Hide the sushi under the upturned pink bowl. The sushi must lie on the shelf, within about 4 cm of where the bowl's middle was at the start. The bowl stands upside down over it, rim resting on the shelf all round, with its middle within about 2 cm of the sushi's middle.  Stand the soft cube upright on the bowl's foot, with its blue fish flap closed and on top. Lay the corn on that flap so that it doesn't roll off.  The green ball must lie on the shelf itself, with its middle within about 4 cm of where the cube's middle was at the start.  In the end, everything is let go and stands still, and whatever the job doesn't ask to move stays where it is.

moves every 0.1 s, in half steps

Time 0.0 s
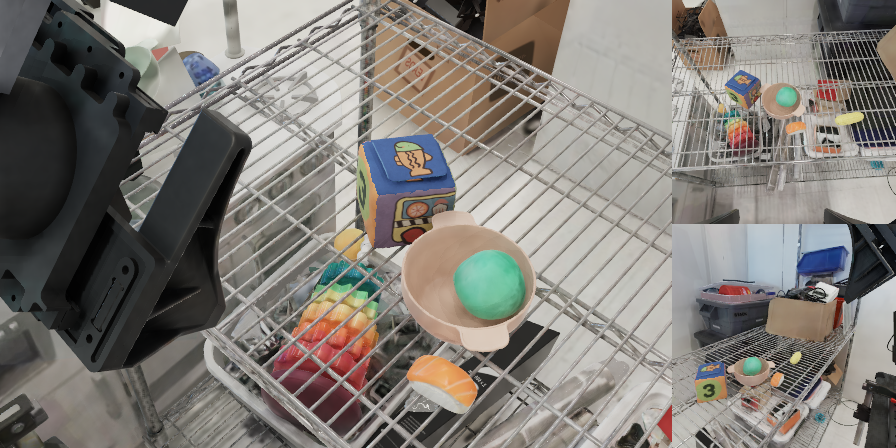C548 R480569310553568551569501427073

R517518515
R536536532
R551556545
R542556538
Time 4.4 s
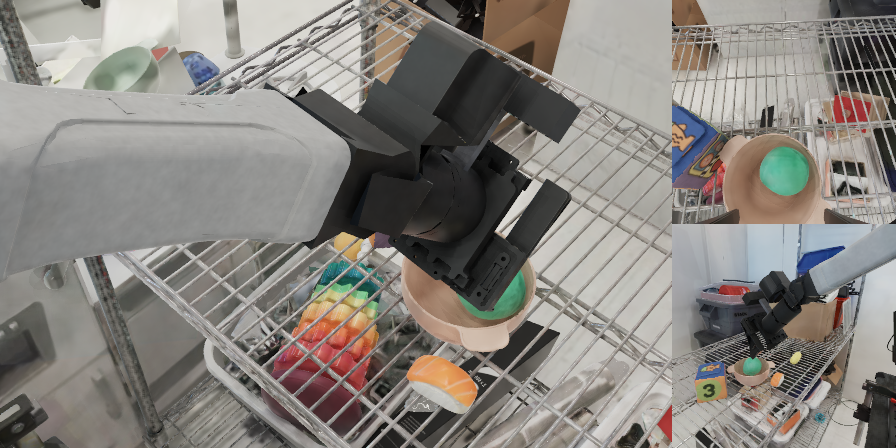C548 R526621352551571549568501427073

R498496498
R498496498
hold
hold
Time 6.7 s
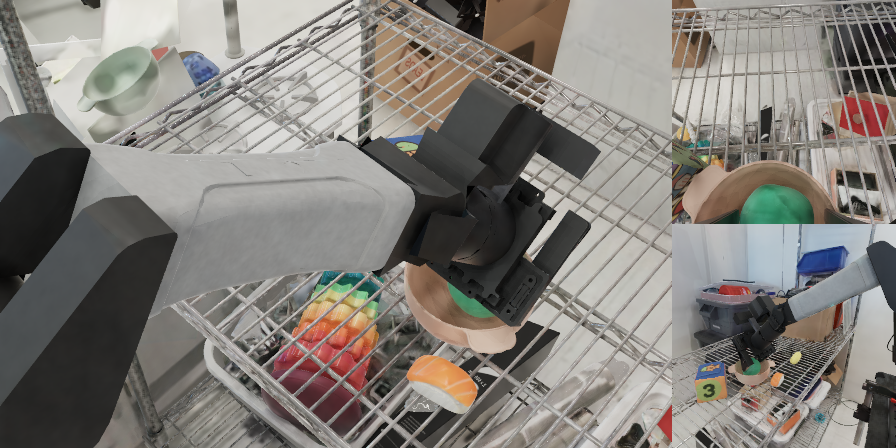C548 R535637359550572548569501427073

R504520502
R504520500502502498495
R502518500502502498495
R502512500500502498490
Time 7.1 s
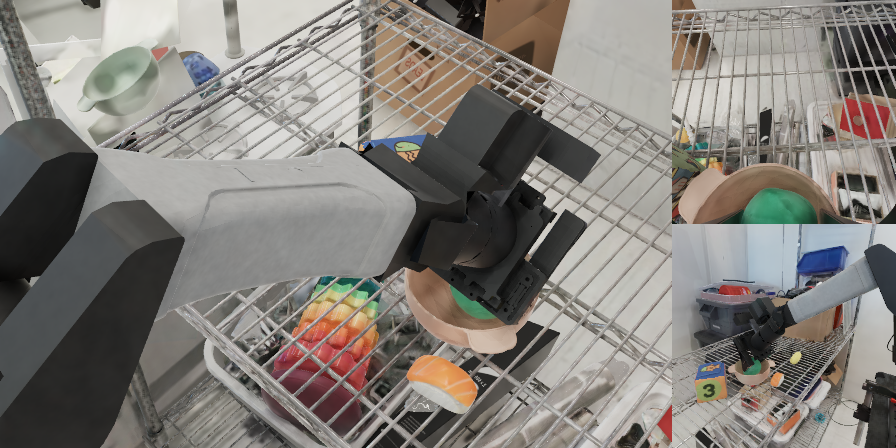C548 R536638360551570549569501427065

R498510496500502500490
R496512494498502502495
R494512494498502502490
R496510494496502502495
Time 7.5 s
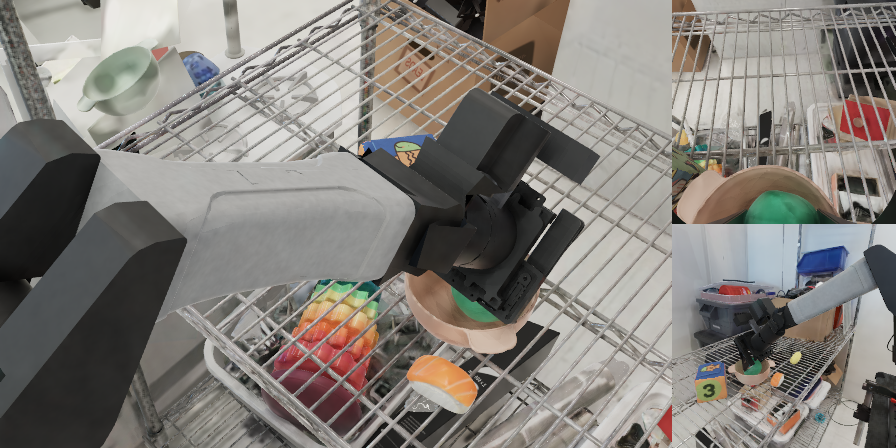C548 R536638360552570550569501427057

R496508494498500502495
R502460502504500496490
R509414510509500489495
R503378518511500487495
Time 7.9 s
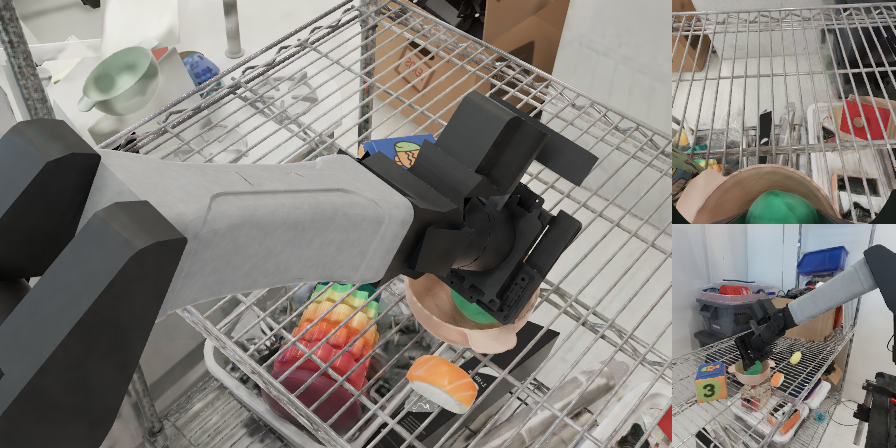C548 R536638360552569550569501427055

R498346528515500485490
R500354528515500485495
R480354539515500485495
R453364553513500489495
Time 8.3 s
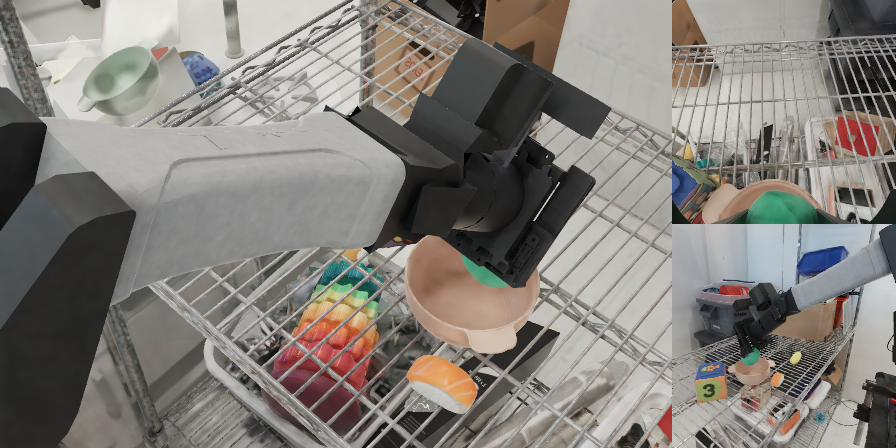C548 R536625362556565552568500426054

R429386560510498493505
R417396563508498498500
R419404554
R426412546
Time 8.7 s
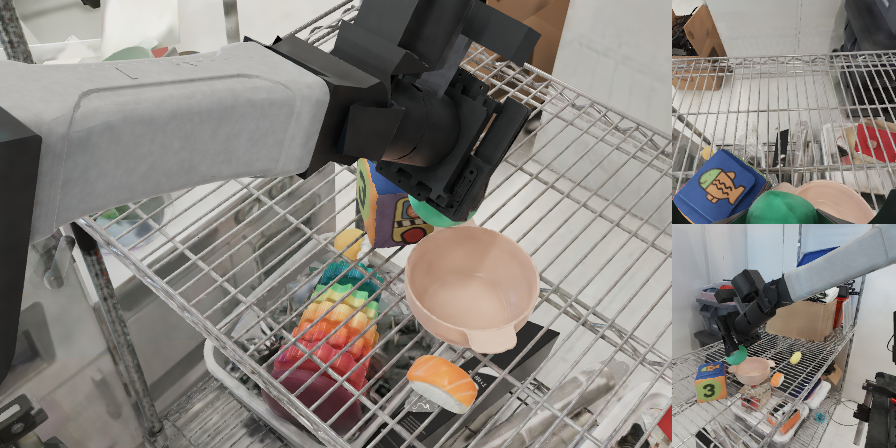C548 R524618373554564555570501429054

R430414542504504500500
R434412538504506500500
R432418544506504500500
R431420550510504497500
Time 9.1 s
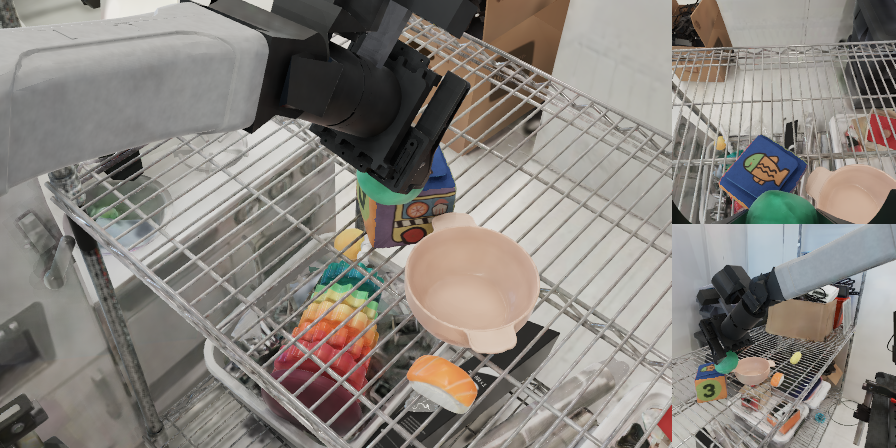C548 R513618378553567552570501428054

R437424550512504495500
R437436550512504495500
R439448549512504497500
R441460549510504497500
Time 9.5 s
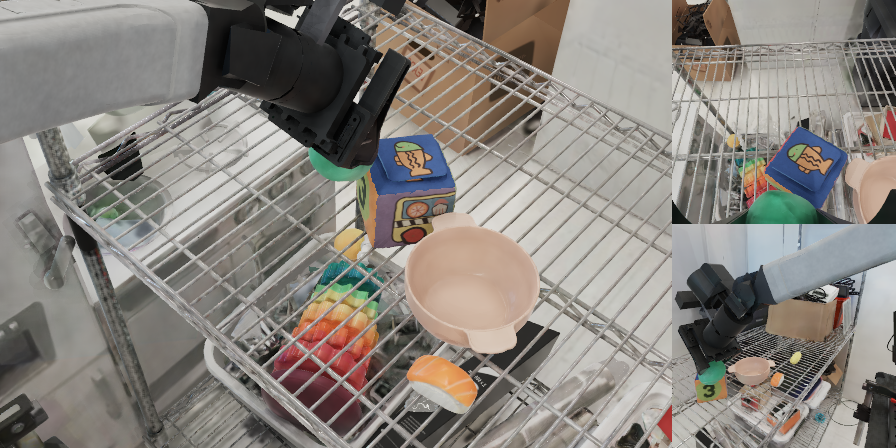C548 R502618385552567553570502429054

R441474549510504497500
R439490551508504498500
R441502551508504500500
R448526547506504500500
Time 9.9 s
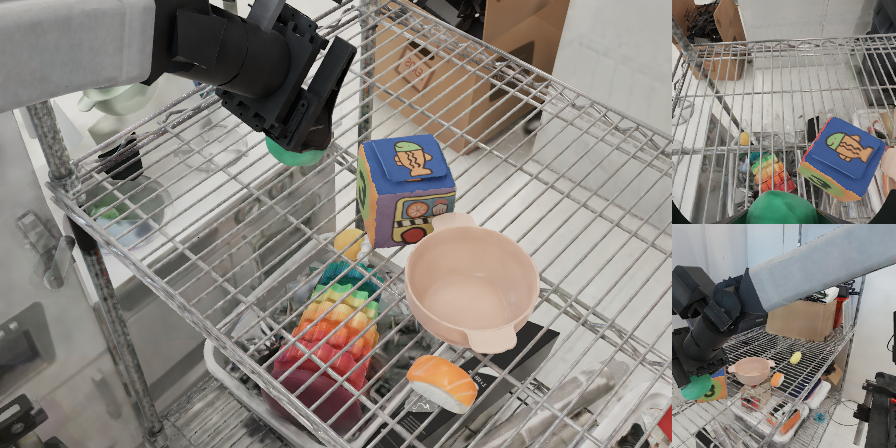C548 R491620391552567553570502429054

R454540543504504502500
R468532536506504500500
R482530529504504500500
R491520525506504500500
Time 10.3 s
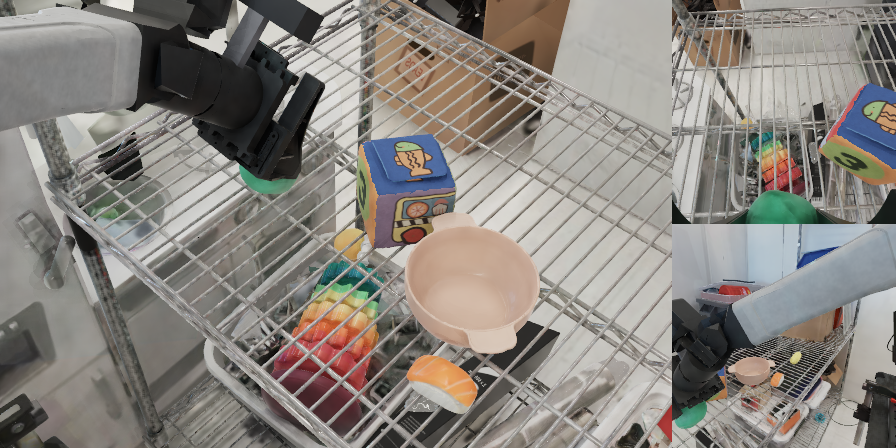C548 R485632393550570550570501428054

R497516522506502498500
R497506522508502498500
R497500520508502498500
R497496520506500498500
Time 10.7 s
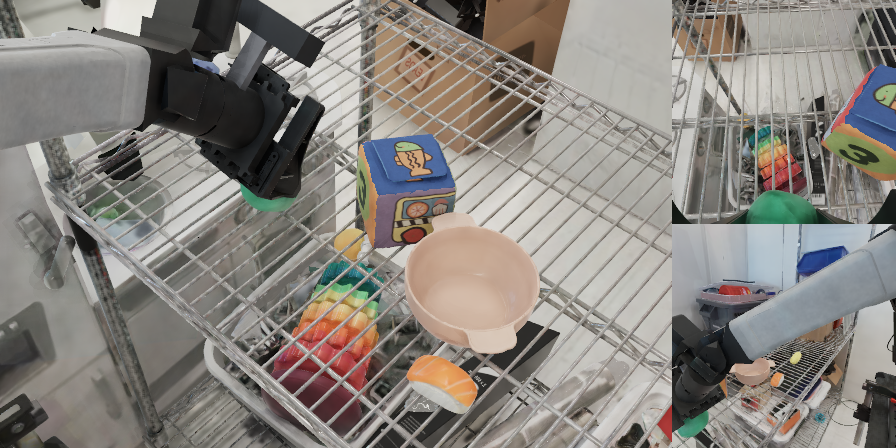C548 R485637393551571549569501427054

R495498518
R495502516
R495500516504500500500
R495496516
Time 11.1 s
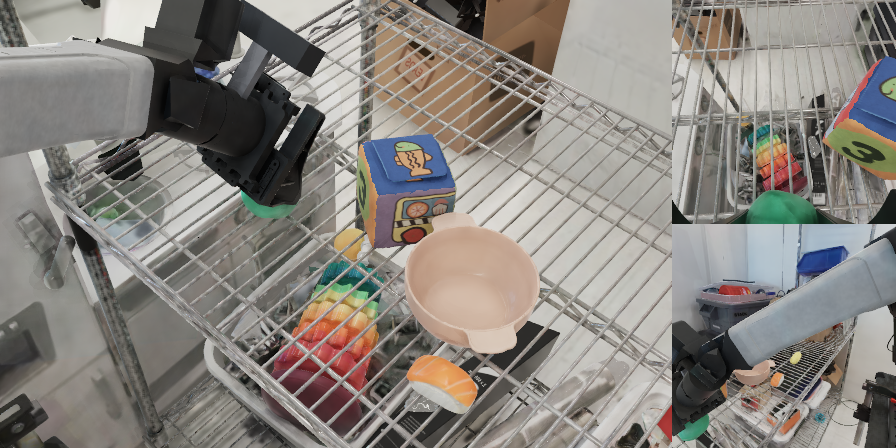C548 R485640393550572548569500427054

R493498514
R493502512502500500500
R493500512
R493500512
R493500510
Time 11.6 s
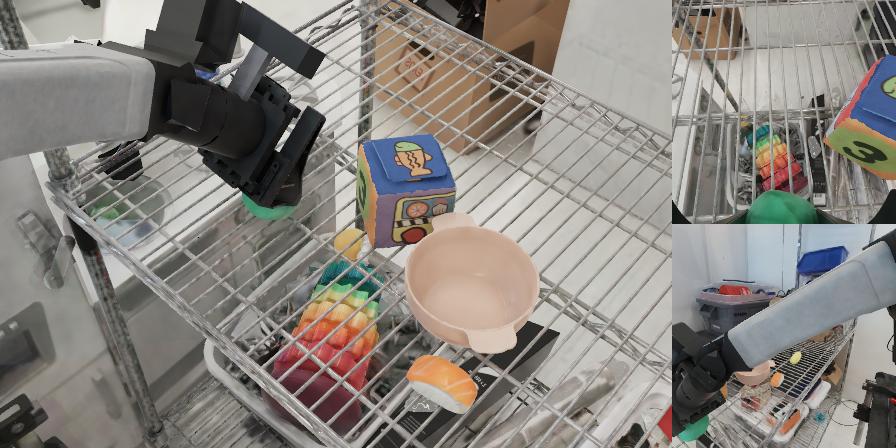C548 R485641393551572548569500427054

R493500510
R493500510
R493500510
R491500511
R490500507
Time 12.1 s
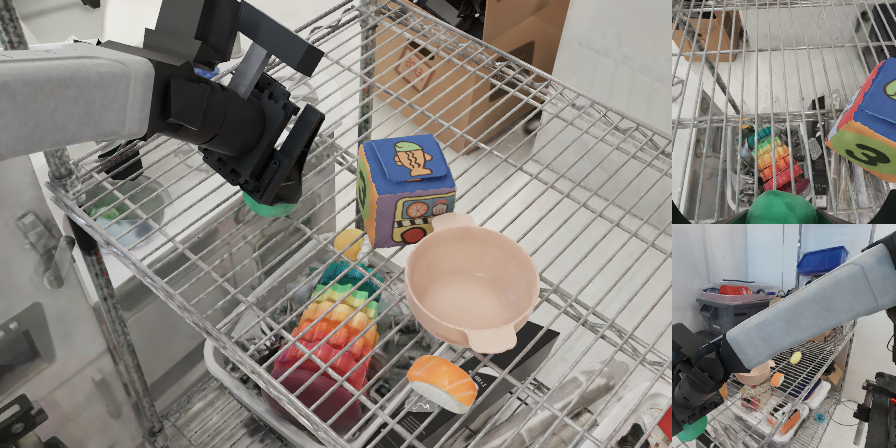C548 R485640394551571548568500427054

R492500504
R494500500
hold
hold
hold
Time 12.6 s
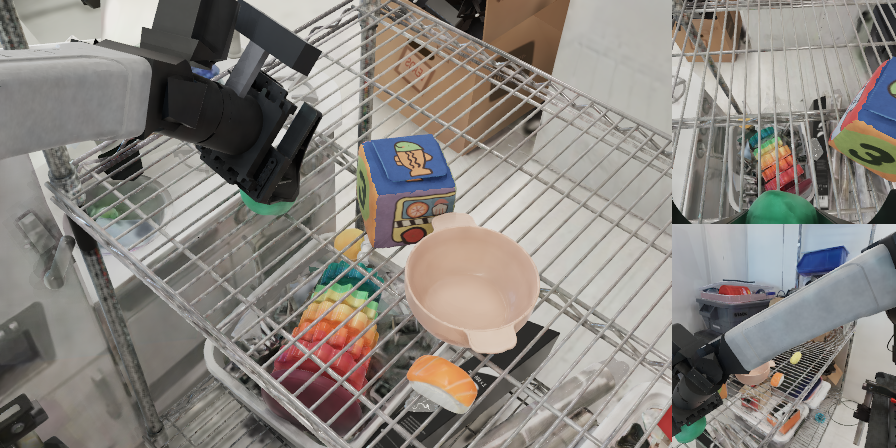C548 R484640395551571549568501427054

R498500498500498500521
R498500498500500500521
R500500498498500500514
hold
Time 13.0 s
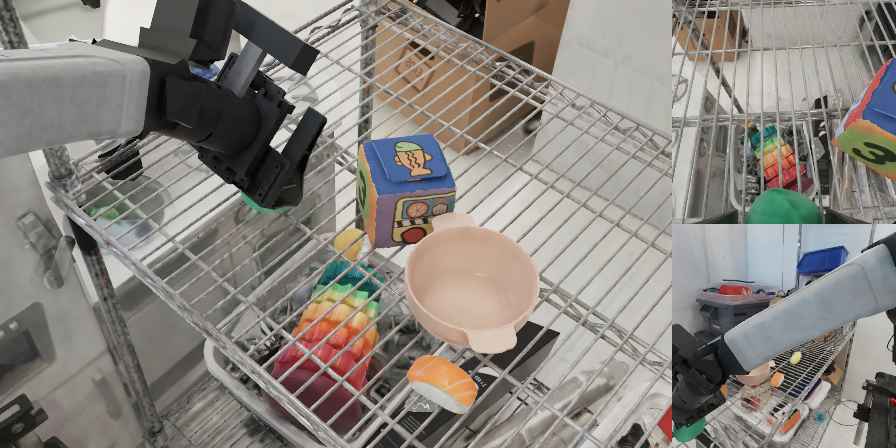C548 R484641395550571549569501427075

R502500498
R504496500
R504492502
R509442514512500495500
R513394521520500493500
R517348523527498488500
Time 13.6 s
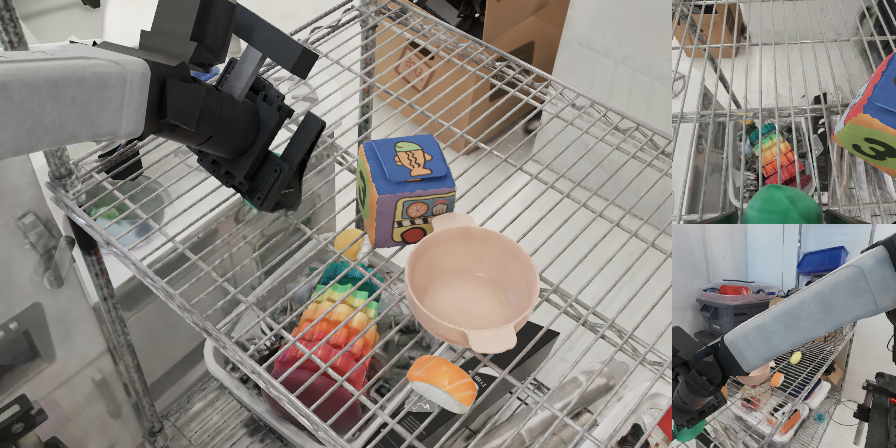C548 R483641394550572548569501427075

R517352521525498489500
R519322525531498486500
R517358523527498488500
R520380501521494489500
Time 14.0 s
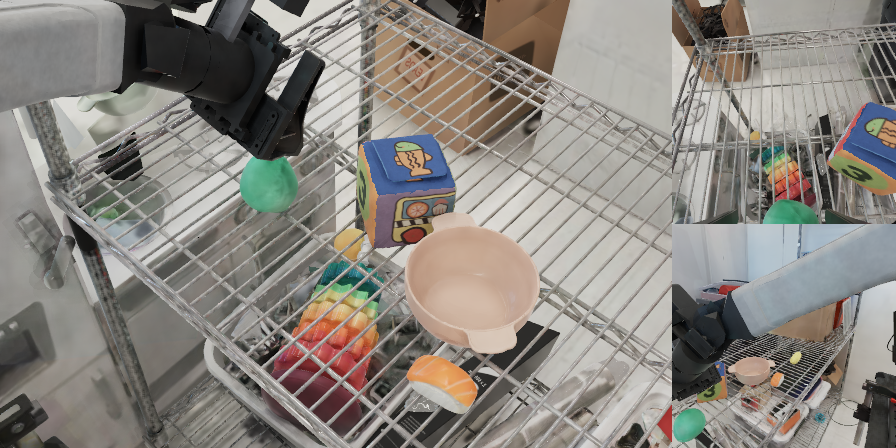C548 R484623397553564556569506428075

R527396479515490489500
R539416448509486487500
R551420435507482486500
R546424453511484485500
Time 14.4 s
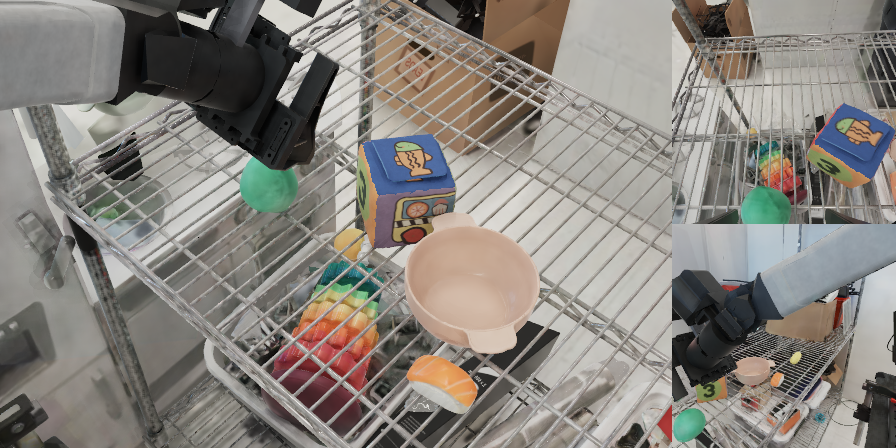C548 R488619387550565557573504431075

R546428457511482485500
R540434456509478485500
R533442452507478486500
R535444448505476486500
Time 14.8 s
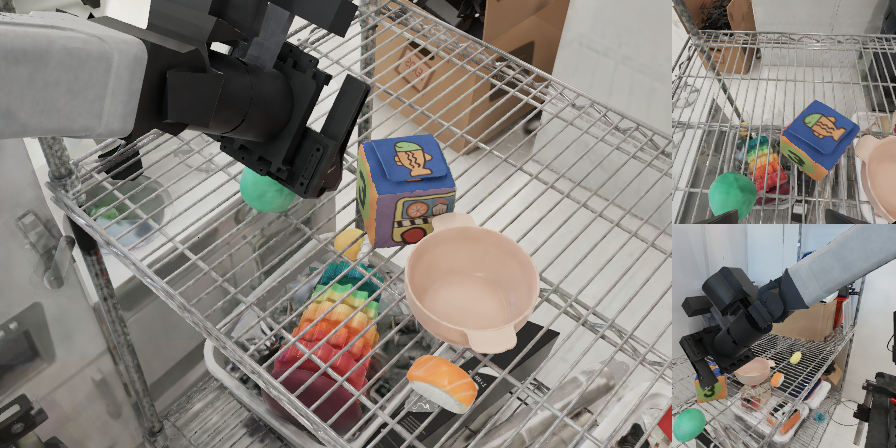C548 R493619377547566559578501437075

R543442444505476486500
R541444444505476486500
R541450440505476486500
R539456438503474486500
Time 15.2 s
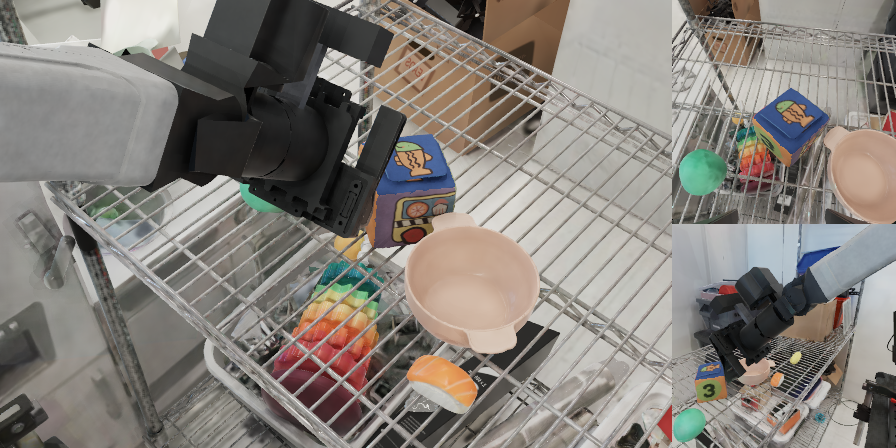C548 R499619366542567561583498444075

R535460440503474486500
R535466448501474486500
R532470458503476486500
R528472468503478488500
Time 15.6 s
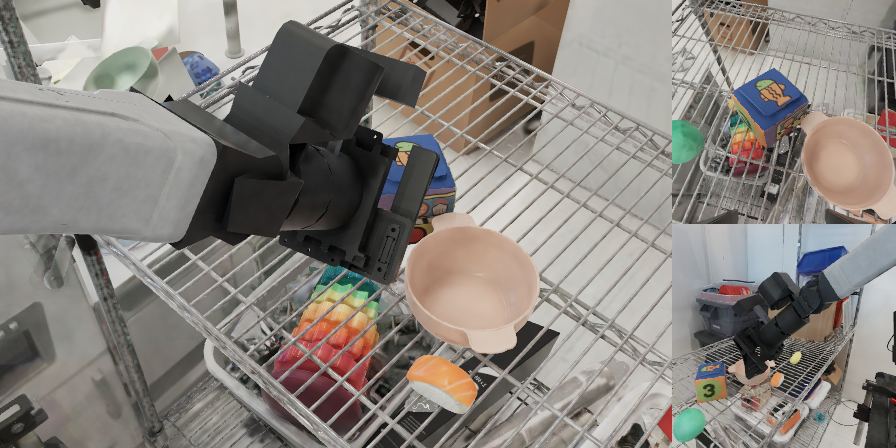C548 R504621356537570562588496452075

R523472475503482488500
R517466487505486488500
R514470495505488490500
R514476499505490490500
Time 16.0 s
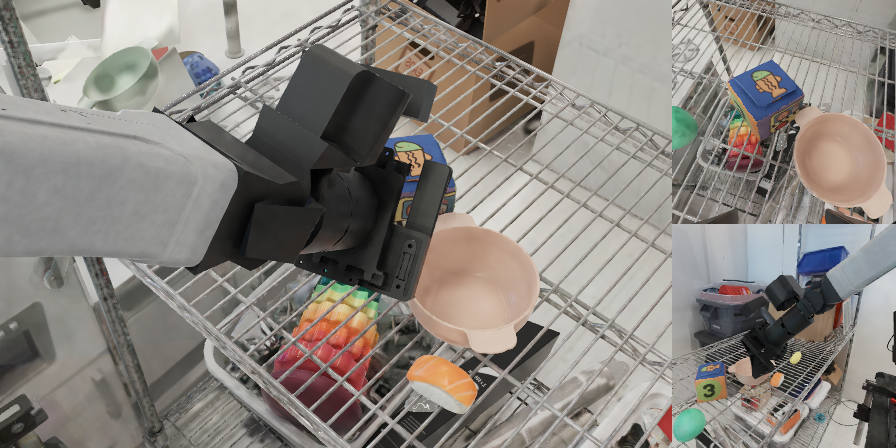C548 R506622353534570563590495457075

R518480501506492492500
R522484501506494492500
R524488501506494492500
R526494503506494492500
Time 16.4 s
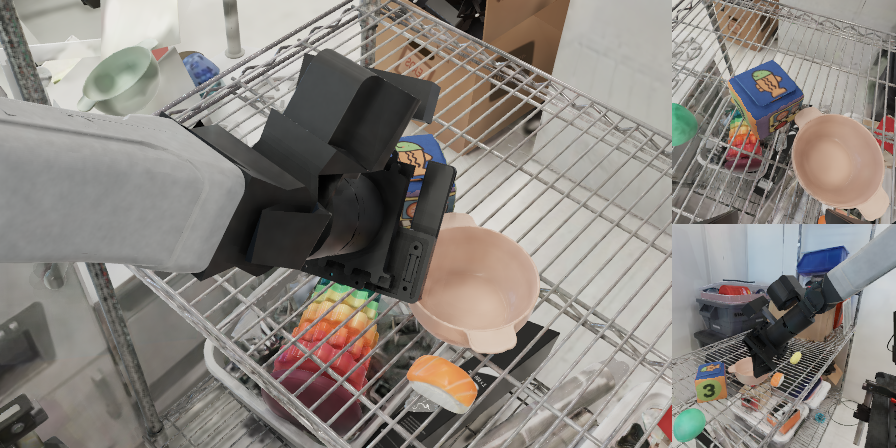C548 R507622352533569564591494459075

R526496507506494492500
R522494507506496492500
R521486509506498492500
R521478511508498492500
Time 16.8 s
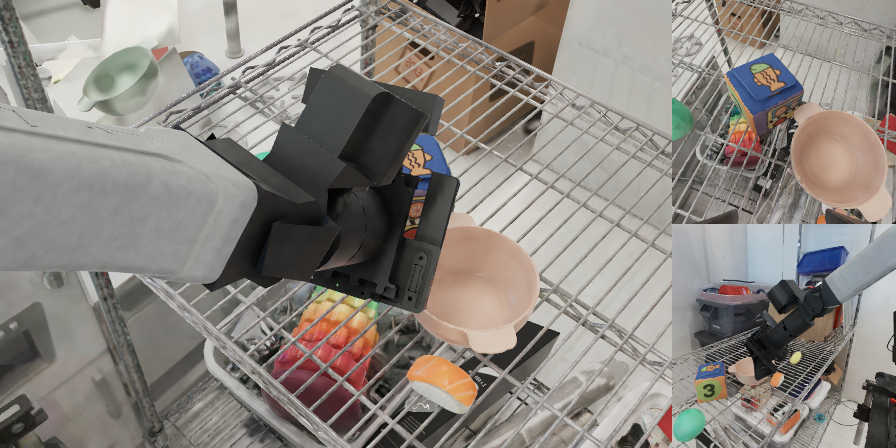C548 R508624352532570564592494460075

R521478511508498492500
R519478511508498492500
R519480509508498492500
R516482507506498492500
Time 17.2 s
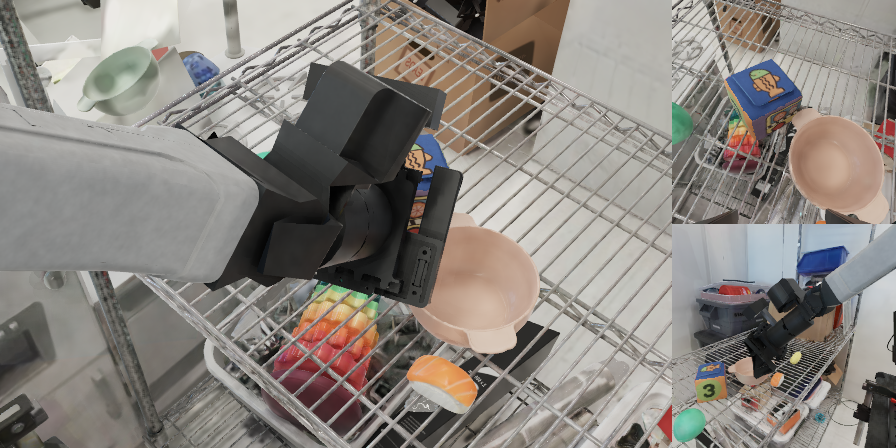C548 R509623353533568565592493461075

R512486505504500494500
R506490504
R502494502
hold
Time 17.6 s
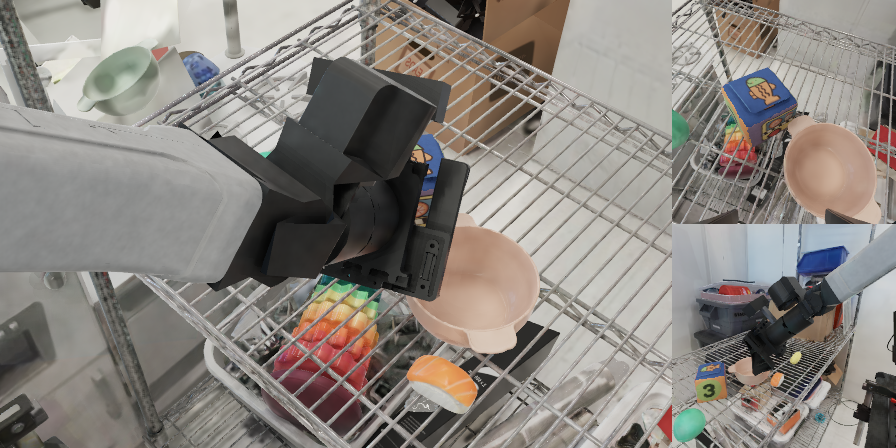C548 R510622353534567566592492461075

hold
hold
R511518517500500500460
R524536537500500500460
R524542541500500500472
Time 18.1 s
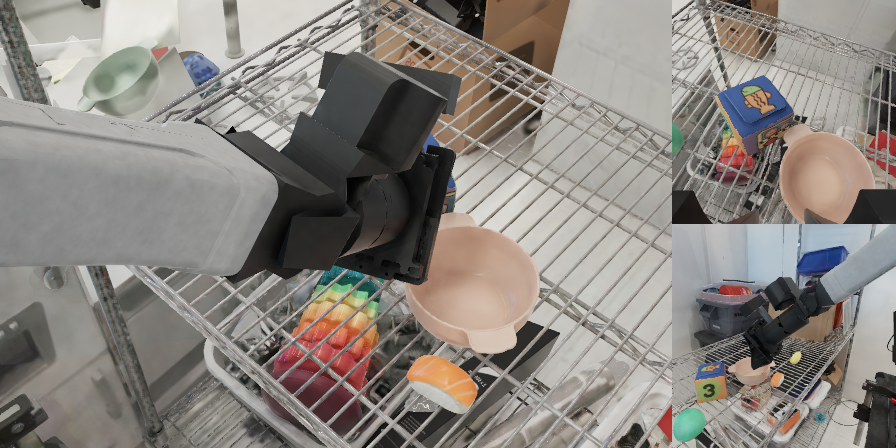C548 R513622356535565567592491461039

R520560541496502502493
R518566539496502504509
R520564543
R514564537
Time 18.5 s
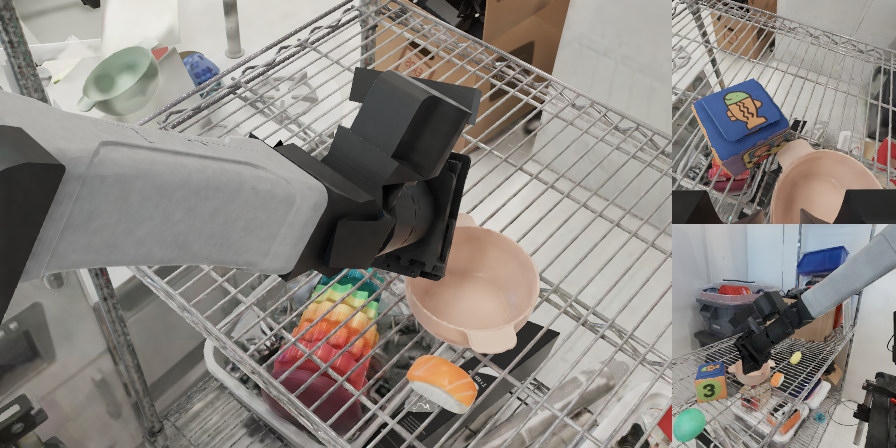C548 R519631364535565567592491461031

R505556524496502504500
R501546518496504504500
R497534510
R494526508
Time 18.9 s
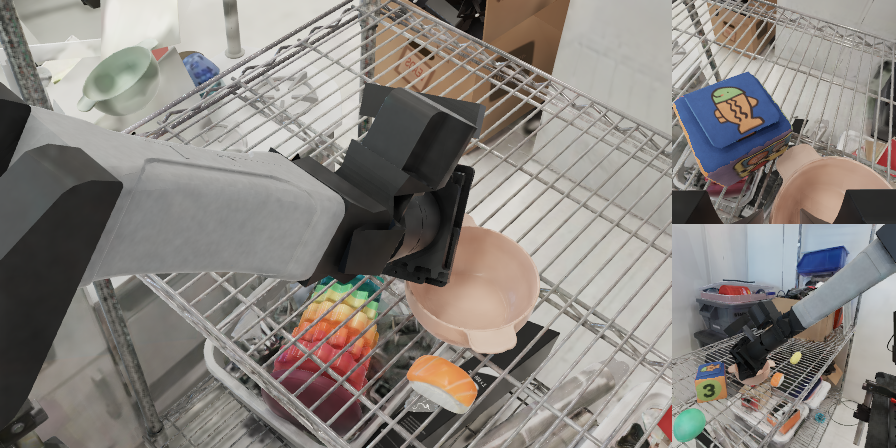C548 R520637366535566567592491461031

R492520504
R494518502
R494518502498502502469
R492516502498502502469
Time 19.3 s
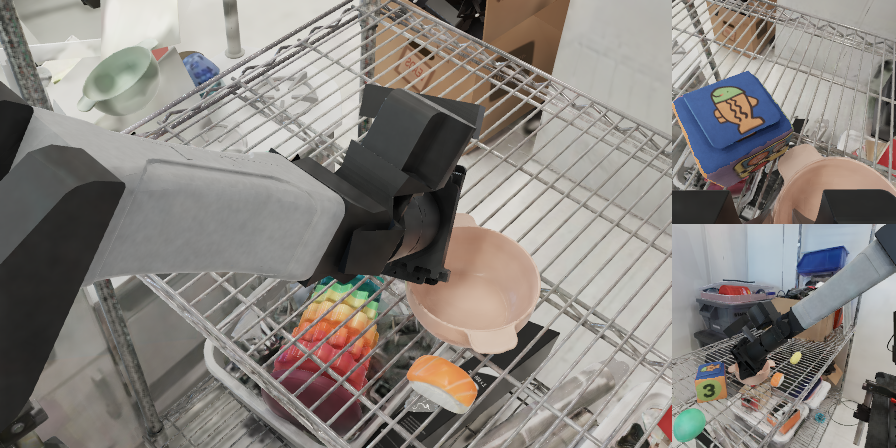C548 R520637366535566567592491461010

R494516502498502502483
R492518502
R494514502
R494514500
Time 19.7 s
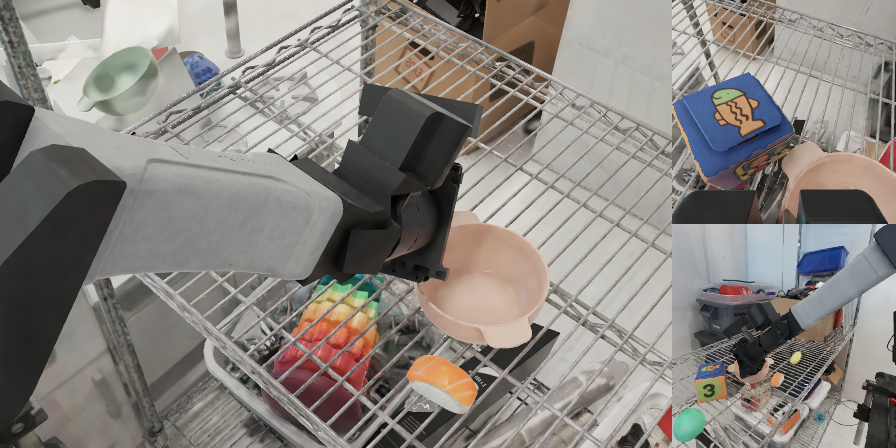C548 R520638367536565567591491461003

R500468504504502498497
R506422508510502493497
R511378511513502489497
R513336515517502485497
